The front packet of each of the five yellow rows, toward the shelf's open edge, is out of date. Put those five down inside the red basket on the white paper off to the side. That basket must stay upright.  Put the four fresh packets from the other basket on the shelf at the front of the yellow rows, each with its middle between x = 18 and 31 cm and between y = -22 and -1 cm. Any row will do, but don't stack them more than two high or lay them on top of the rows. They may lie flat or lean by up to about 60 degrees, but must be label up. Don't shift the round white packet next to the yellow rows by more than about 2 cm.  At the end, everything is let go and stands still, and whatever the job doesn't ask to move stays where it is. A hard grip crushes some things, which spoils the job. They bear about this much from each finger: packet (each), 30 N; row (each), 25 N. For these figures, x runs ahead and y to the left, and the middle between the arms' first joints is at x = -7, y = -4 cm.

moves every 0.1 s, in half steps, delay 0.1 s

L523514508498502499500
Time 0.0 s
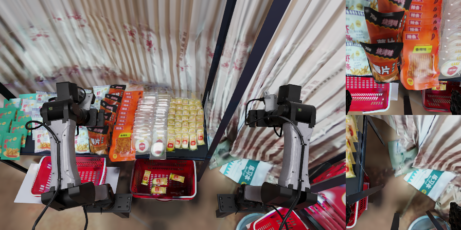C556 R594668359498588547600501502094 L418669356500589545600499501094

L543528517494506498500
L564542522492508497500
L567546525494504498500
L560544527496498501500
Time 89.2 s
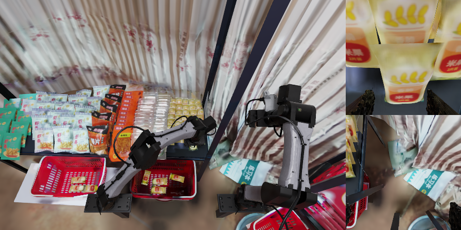C556 R594668359498589546600501502094 L531734363504598520600496504051

L499528508
L499524508502498501495
L500520506502498501495
L500518506499500502494
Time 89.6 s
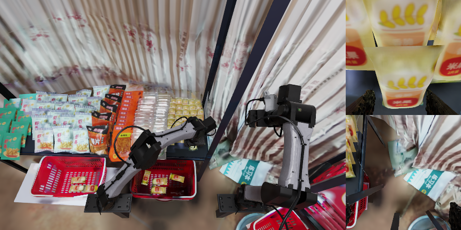C556 R594668359498589546600501502094 L531736363504598520600495504048

L499514508501500503494
L499512508502500501494
L502510507502500501494
L501504504502500501494
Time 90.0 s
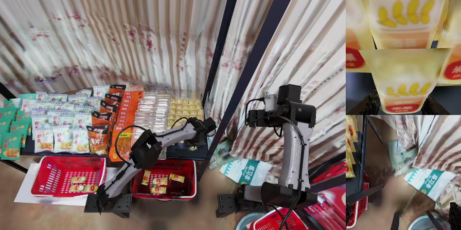C556 R594668359498589546600501502094 L531737363503598520600496504040

L499504502500500500494
L499504502500500500494
L497502501499500502494
L497502501499500502494
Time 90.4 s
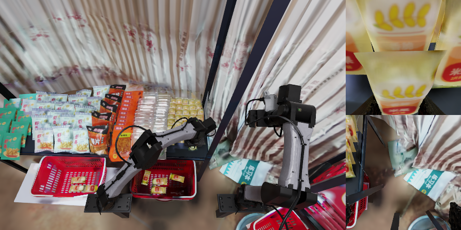C556 R594668359498589546600501502094 L531738363504598520600496504034

L497502501500500500494
L497502501500500500495
L497502501499500502507
hold
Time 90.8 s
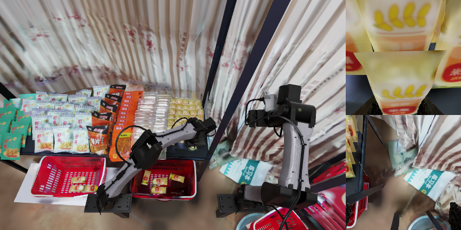C556 R594668359498589546600501502094 L531738363504598520600496504033

hold
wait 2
L501484498
L502466494
L501440490
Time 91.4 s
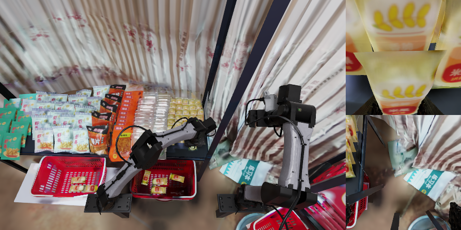C556 R594668359498589546600501502094 L531737364503598520600496504033

L498418480
L494412475
L490416469
L477418469495498502500
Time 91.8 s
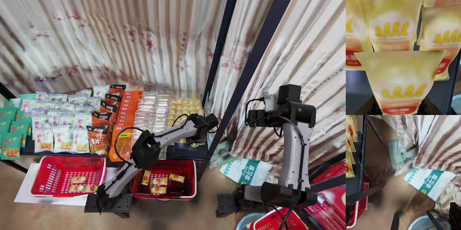C556 R594668359498589546600501502094 L533728364505597522600494504033

L466420471493496502500
L440428477489492502500
L429418484487488500500
L411412495485482495500
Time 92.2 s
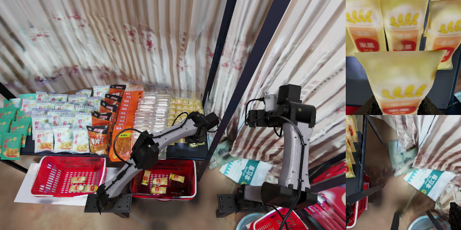C556 R594668359498589546600501502094 L528724363500598519600499505033

L398418494482480492500
L405432486481482493500
L410444479479484493500
L414452472480484491500
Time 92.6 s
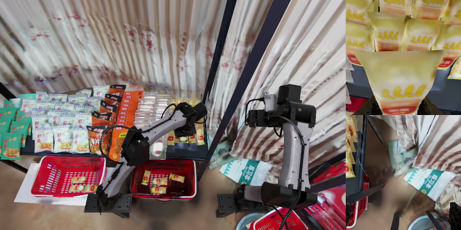C556 R594668359498589546600501502094 L514718368498599515599500516033

L411454469480484491500
L411450471481484489500
L412448472483482488500
L414454468483484488500
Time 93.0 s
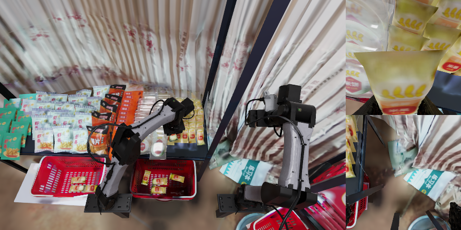C556 R594668359498589546600501502094 L499717368496600506596502527033

L413458464482484490500
L414460462483484488500
L418460461485484488500
L418460457485482488500
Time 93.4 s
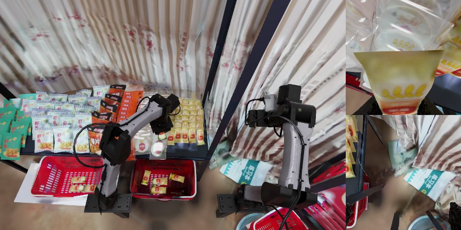C556 R594668359498589546600501502094 L484716367496600500592504538033

L418462455486480487500
L420464451486480487500
L418466448487480487500
L421468447487480487500
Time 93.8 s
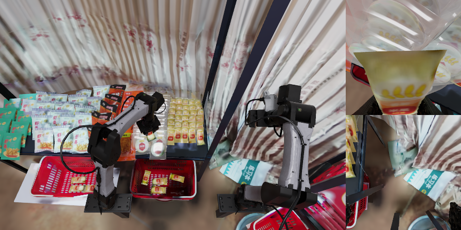C556 R594668359498589546600501502094 L469715365498600495587505549033

L424470444489480488500
L427472443489478488500
L425474440489476488500
L430474440492476487500
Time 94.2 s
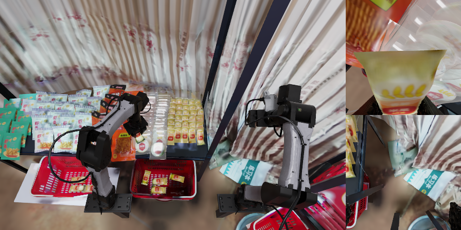C556 R594668359498589546600501502094 L455715361499600491579506561033

L431478436491476489500
L434478433492474487500
L438480434492474487500
L439484432491472489500
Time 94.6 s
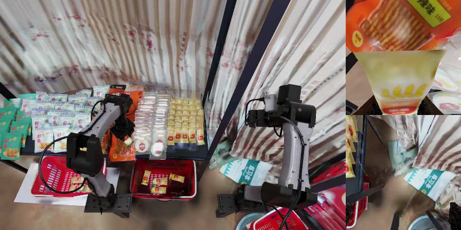C556 R594668359498589546600501502094 L441715356502599488568508573033

L440488428491472489500
L445490426491474489500
L448494423491472489500
L450496424491472489500
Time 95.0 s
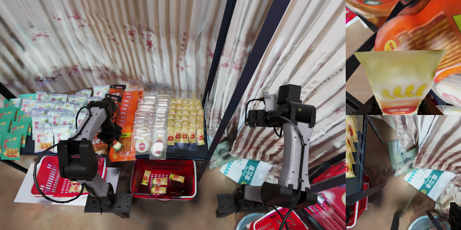C556 R594668359498589546600501502094 L428717349504599485555510583033

L458498426491474489500
L459506429491474489500
L461512429489472488500
L468512434491474489500
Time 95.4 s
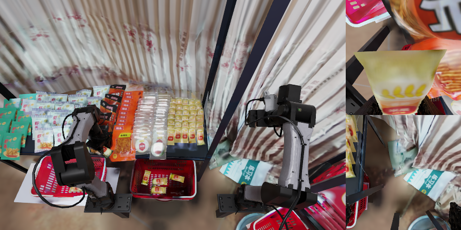C556 R594668359498589546600501502094 L417720340509597479539516591033

L468518440496476488500
L468526445498476489500
L470528453499478489500
L469536460501478492500
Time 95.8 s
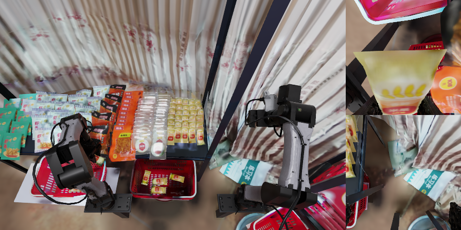C556 R594668359498589546600501502094 L409725331516596476525520595033

L468546464501478492500
L468552464501478492500
L467558467503480492500
L465562473506482494500
